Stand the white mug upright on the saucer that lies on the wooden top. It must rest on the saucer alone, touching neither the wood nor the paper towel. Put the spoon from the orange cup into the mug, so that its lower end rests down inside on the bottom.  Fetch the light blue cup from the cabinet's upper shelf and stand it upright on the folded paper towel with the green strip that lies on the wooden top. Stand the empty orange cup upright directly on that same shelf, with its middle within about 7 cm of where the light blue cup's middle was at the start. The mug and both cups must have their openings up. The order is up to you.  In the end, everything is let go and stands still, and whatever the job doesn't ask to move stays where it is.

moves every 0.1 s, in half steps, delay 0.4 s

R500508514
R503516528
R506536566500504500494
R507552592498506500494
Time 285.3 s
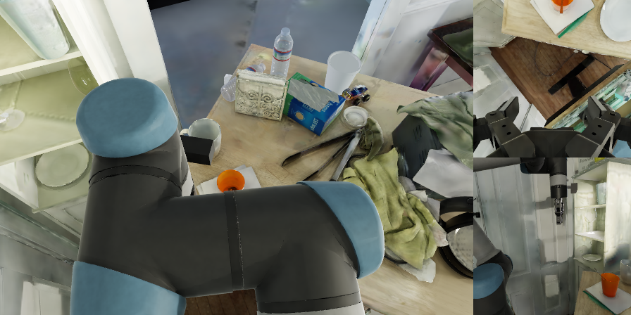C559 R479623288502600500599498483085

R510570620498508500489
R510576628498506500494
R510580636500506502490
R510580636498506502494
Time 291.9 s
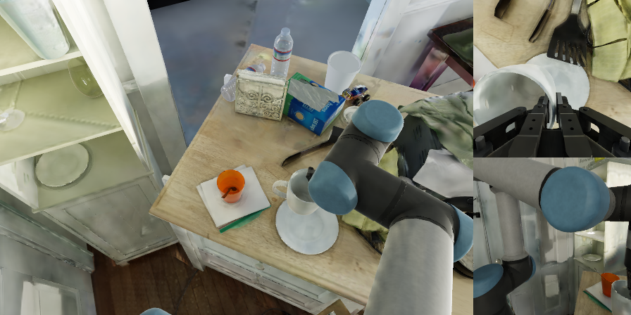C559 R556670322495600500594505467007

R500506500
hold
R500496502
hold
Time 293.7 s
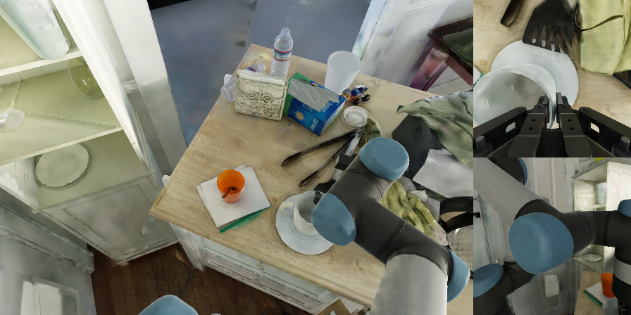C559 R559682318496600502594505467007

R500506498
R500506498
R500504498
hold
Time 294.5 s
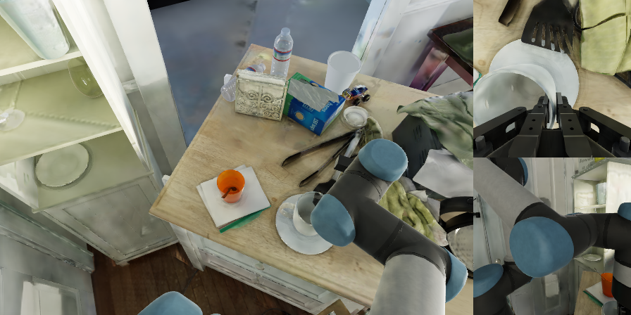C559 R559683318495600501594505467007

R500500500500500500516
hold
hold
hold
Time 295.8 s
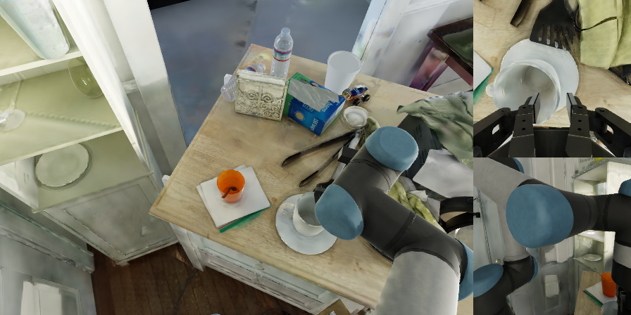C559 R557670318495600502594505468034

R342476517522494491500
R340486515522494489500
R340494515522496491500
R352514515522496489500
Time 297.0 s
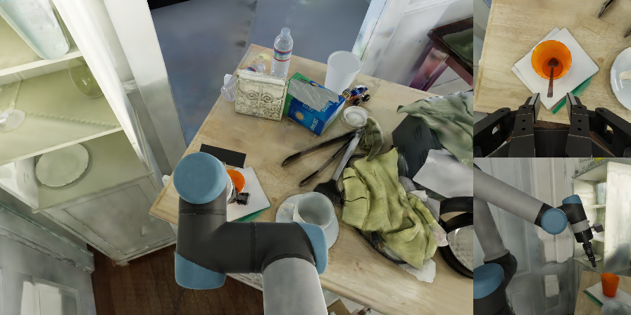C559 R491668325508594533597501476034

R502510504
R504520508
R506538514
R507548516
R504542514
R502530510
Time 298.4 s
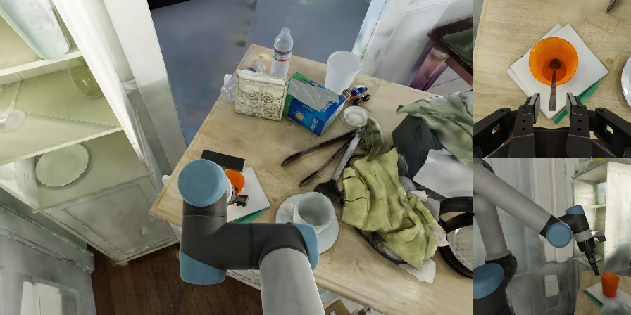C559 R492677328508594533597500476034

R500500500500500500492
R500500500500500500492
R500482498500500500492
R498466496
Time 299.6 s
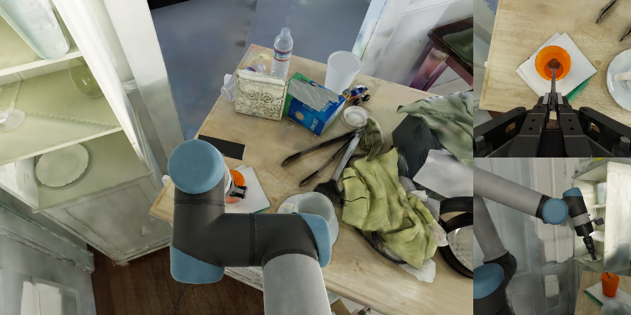C559 R493651323508595531597500476008

R655478473476504507492
R657478473474504507492
R649480475476504507492
R641482477476504507492
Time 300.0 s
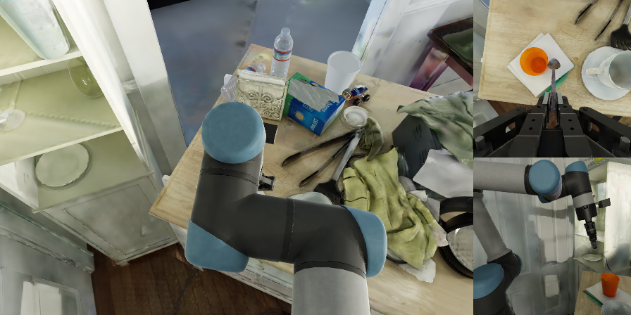C559 R514643318505598518596500473008

R602484485484502505492
R570488490490502502492
R530494495
R514496498
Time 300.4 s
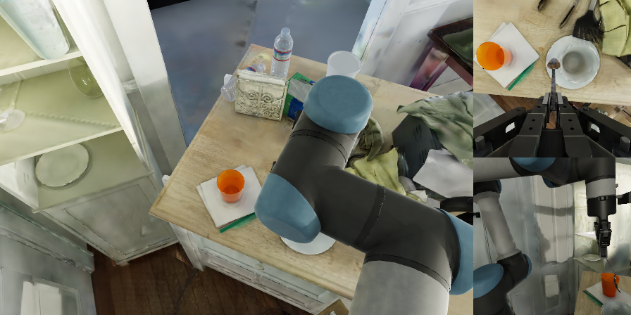C559 R538640314501600504596501471008

R502496502
R502496502
R502496502
hold
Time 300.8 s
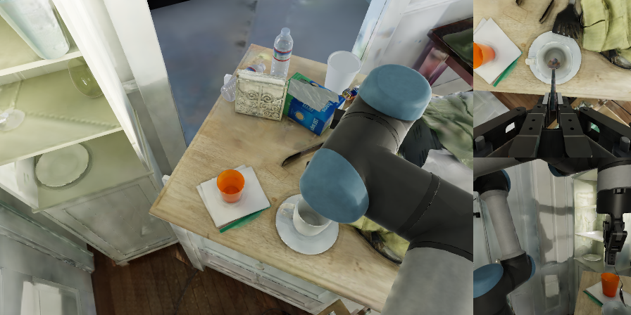C559 R547639313500600500595500470008

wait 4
R498514500
R498530500
R498574498
R500604498
R500622498
R500614500
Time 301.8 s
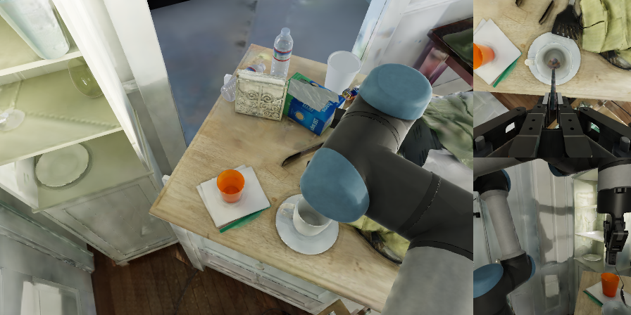C559 R547641313500600500595500470008

R500590498
R498568498
R498542498
R498534498
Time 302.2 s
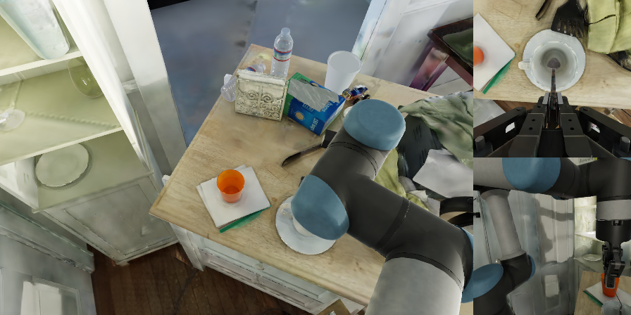C559 R547661313500600501595500470008

R498522496
R498516496
R498510496
R500510498
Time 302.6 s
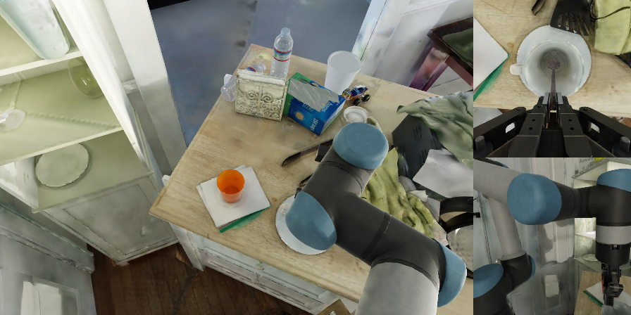C559 R547668313500600501595500470008

R500508498
R500508498
R498506496
R498506496
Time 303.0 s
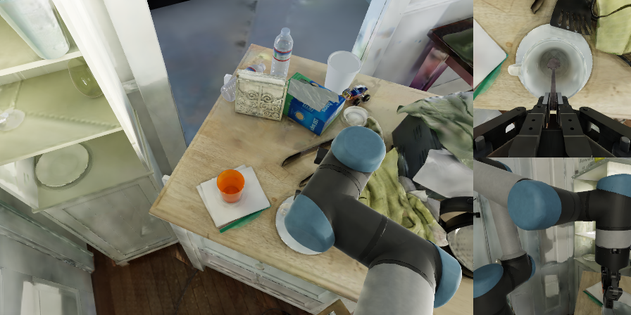C559 R547670313500600501595500470008

R498504498
R500504498
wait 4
R500500500498500500520
R500500500498500500520
R500500500500500500520
R500498500502500500510
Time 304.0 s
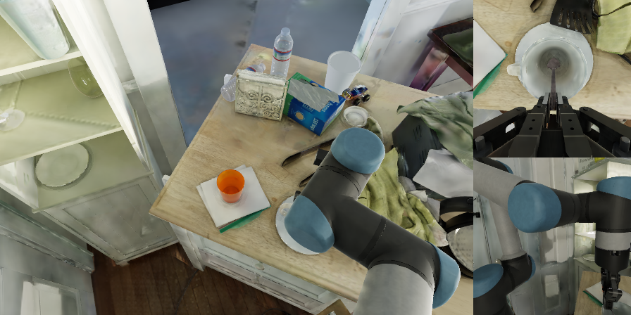C559 R547671313500600500595500470008

hold
hold
hold
hold
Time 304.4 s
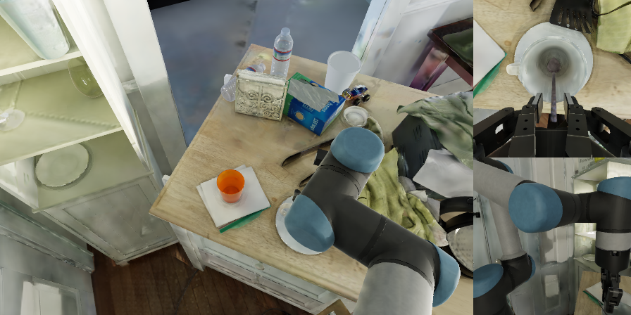C559 R547671313500600500595500470028

R500486500
R500472500
R488448504506500498500
R474434509512502494500
R445454520526504489512
R423482527538508485512
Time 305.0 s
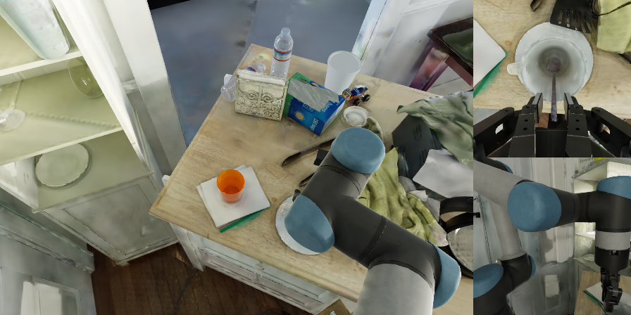C559 R546668313500600500595500470028

R391512536551510478524
R375520538559512474513
R365536538563512474523
R367546536563512474512
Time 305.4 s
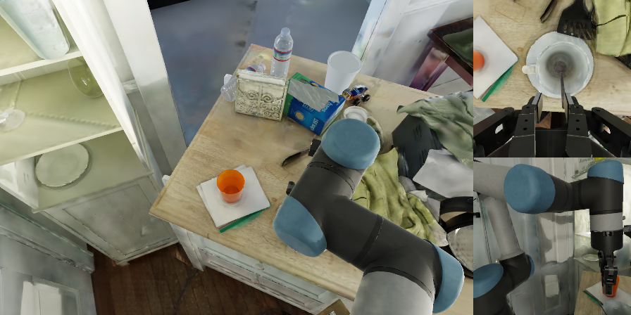C559 R539661316506599513595499468039

R373562534559512476522
R377572534555512476512
R391572530549510478519
R399568525545510480508
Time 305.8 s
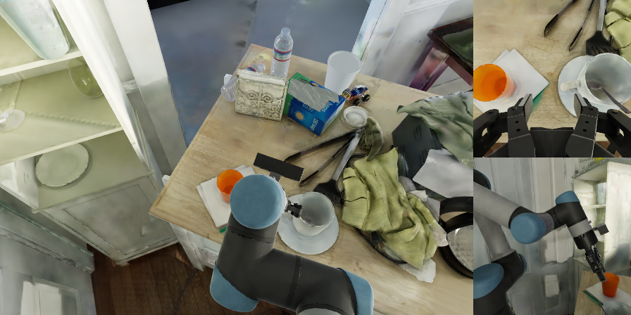C559 R516666323523584548592497460063

R431548516532506487510
R452534512522504491500
R480512505510502496500
R490508502
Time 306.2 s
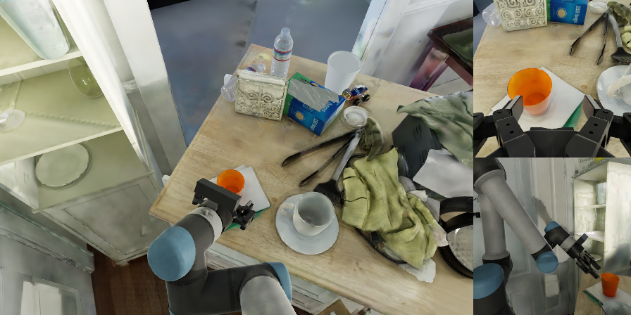C559 R496678329538560570588499453083

hold
hold
hold
hold
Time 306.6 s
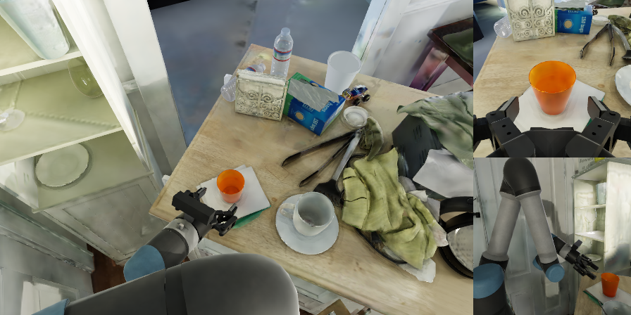C559 R490682330542551575587500451085

R502506510
R507514520
R517532539
R526544551
R530542553
R526532545
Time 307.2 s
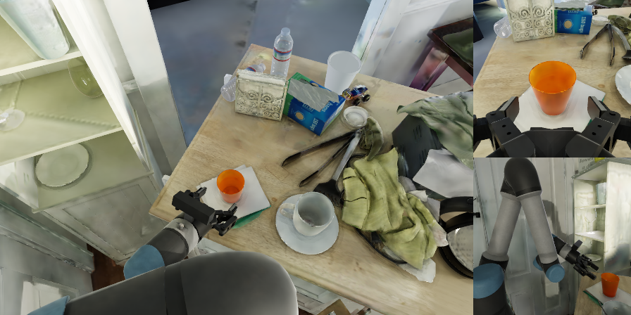C559 R490684333542551575587500451085

R521518533
R517514527
R511506516
R504504508
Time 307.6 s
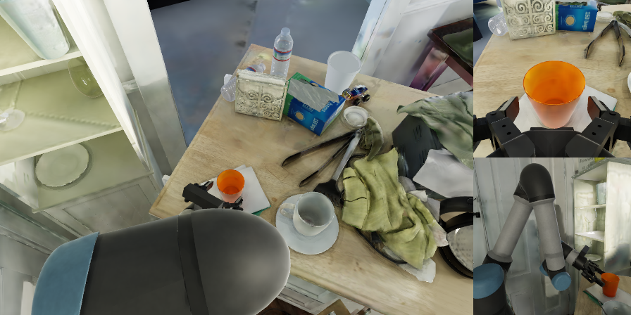C559 R495690341542551575587500451085

hold
hold
R502500502498500500460
R502500502498500500460
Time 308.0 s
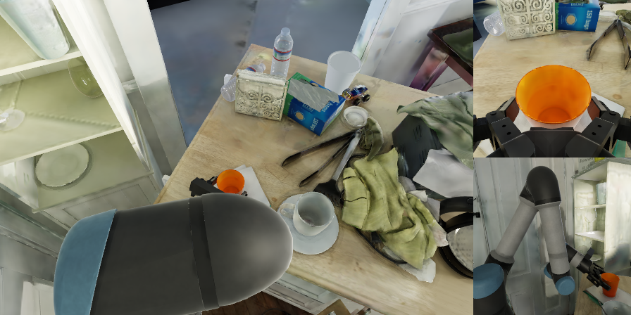C559 R496692344542551575587500451085

R502500502500500500460
R500498500502500500460
R500500500500500500460
R500500500498500500460
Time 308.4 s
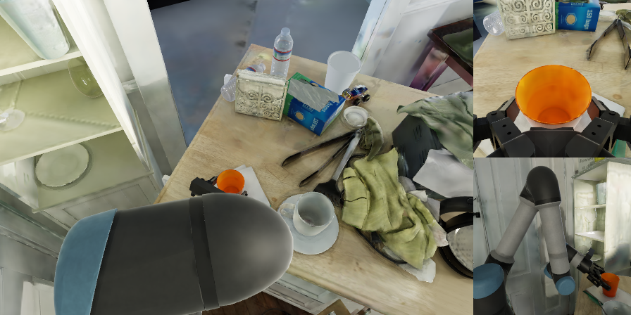C559 R497692344542552575587500451069

R500500500500500500460
hold
hold
hold
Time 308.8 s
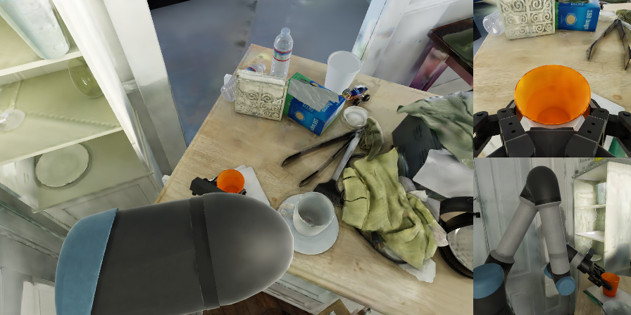C559 R497692344542552575587500451068

hold
R498484500
R498470500
R483456517
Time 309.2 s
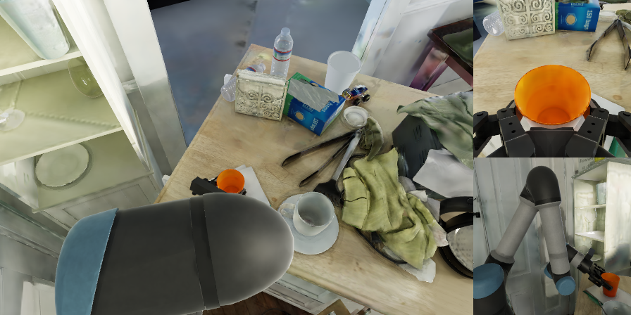C559 R497692344542552575587500451068

R467454531
R438468560
R422486575
R409500589
R407502589
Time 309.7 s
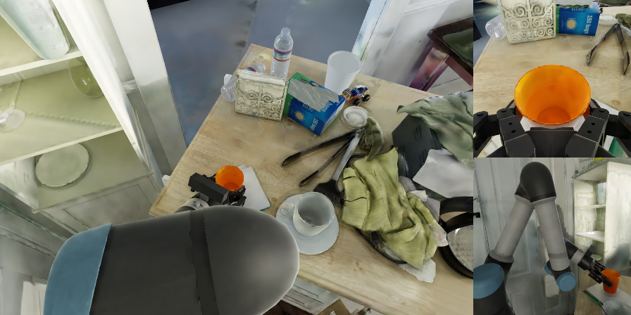C559 R494686347542552575587500451068

R426510572
R446516552
R475532523
R486540510
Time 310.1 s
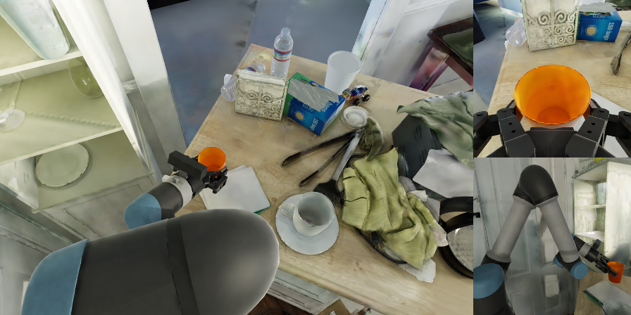C559 R479684361542552575587500451068

R498540500
R498530500
R498518500
R498514500
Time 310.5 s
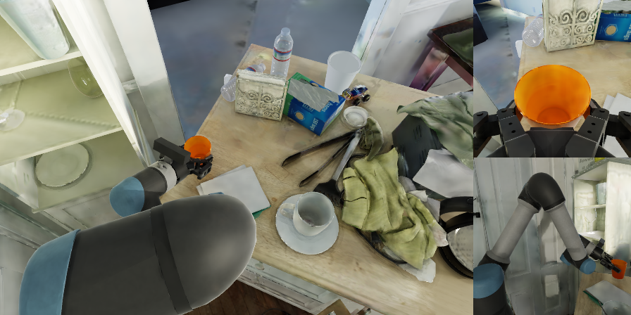C559 R473688368542552575587500451068

R498508500
R498506500
R498504500
R498504500
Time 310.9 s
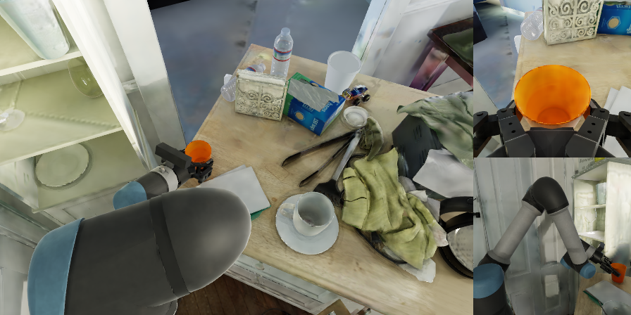C559 R473692368542552575587500451068

hold
hold
hold
R500500498500500500517
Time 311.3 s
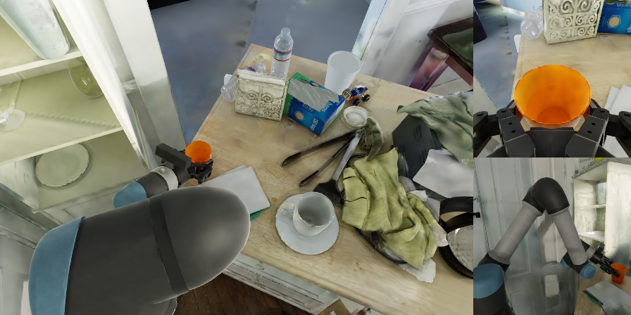C559 R473693368542552575587500451068

R500500498500500500517
R500500500500500500517
R500500500500500500513
hold
hold
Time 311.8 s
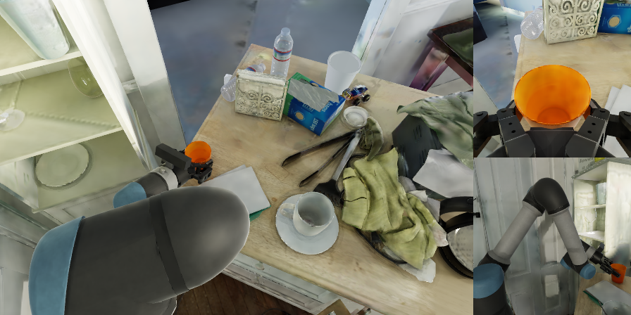C559 R472693368542551575587500451078

hold
R496492488
R487484474
R470460443
R455442419
R443412410
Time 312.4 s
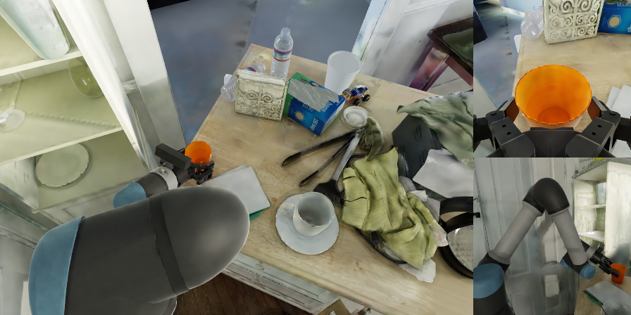C559 R472693368542552575587500451085

R437394414502498500500
R436372436504496500500
R436364450504496498500
R431358472504496498500
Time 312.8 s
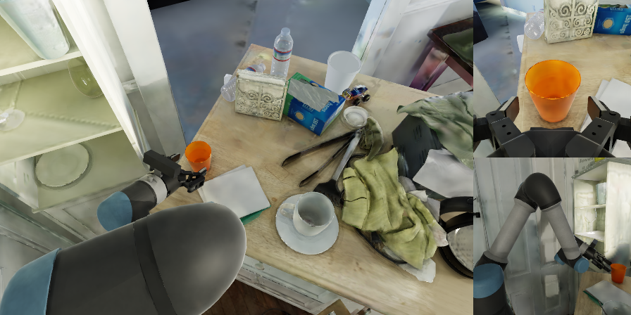C559 R464682354542552575587500451085

R427358482504496498500
R422358495506496500500
R422358499506496500500
R420356501506496500500
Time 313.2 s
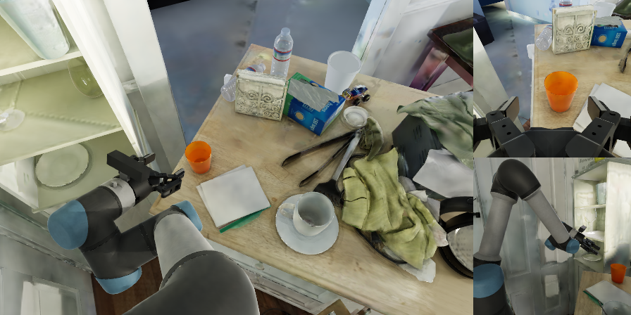C559 R452658345541550576589499454085

R422356503
R420356503504496500500
R420356503
R420358505506496500500
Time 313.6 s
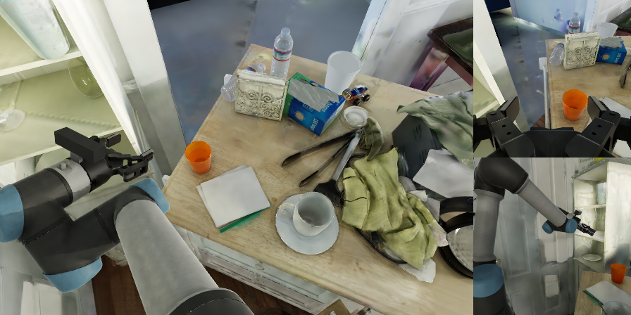C559 R439637345539548579590499456085

R420360509506496500500
R417366517506496498500
R415368523
R419380529504496498500
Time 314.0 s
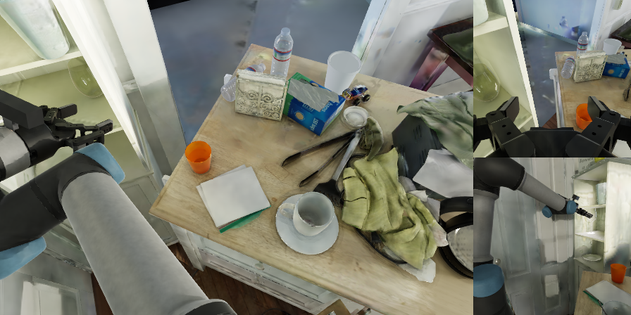C559 R423609346538546581591500458085

R425390528
R445422524
R461446517
R484478509
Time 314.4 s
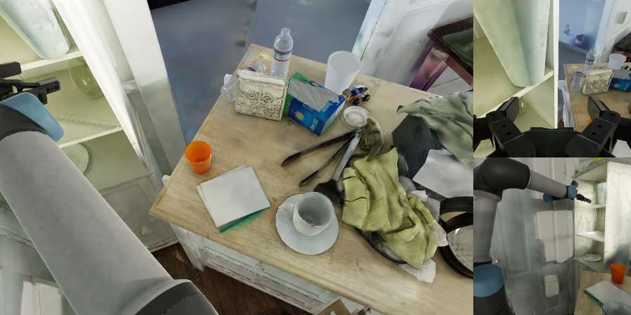C559 R409588349537544582591500459085

R492488502
hold
hold
hold
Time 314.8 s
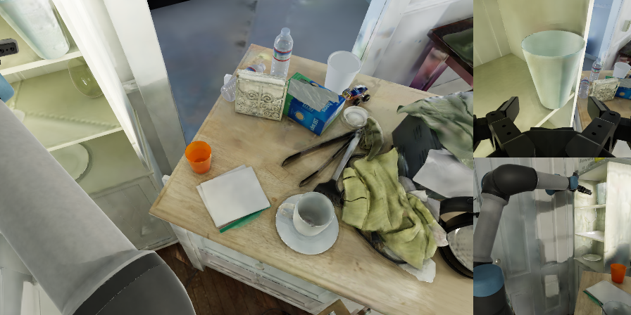C559 R401578353536543583592500461085

hold
R508506514
R517512525
R530530551
R534542565
R534546571
R528540563
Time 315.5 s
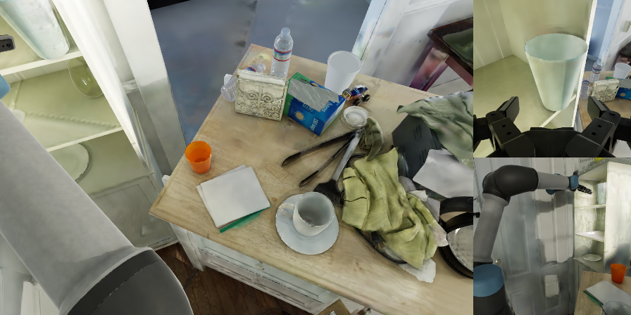C559 R402578355536543583592500461085

R522526549
R517518539
R511510522
R506506512
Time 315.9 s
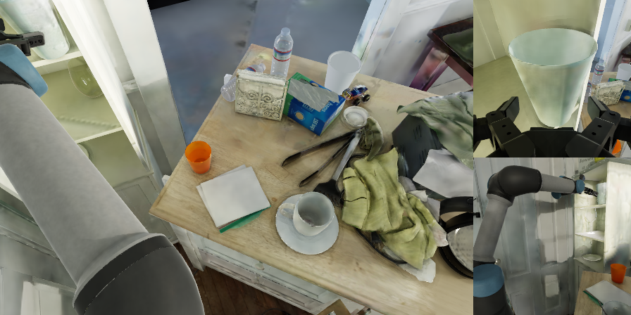C559 R408585367536542583592500461085

R502502504
R502502504
R502502504500500500460
R502502502500500500460
